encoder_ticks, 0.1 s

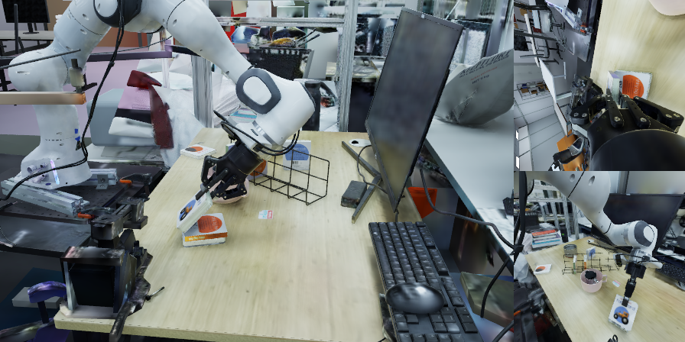R joints -2 45 -16 -83 -14 90 56, 504 -233 103, -67 -25 -70, 65 25 -72, 17. Camera 807 -1153 569, -17 91 -38, 98 18 0
2029,2566,1871,1101,1887,3073,2684,17

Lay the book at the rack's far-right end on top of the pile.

2030,2571,1870,1106,1885,3083,2679,0
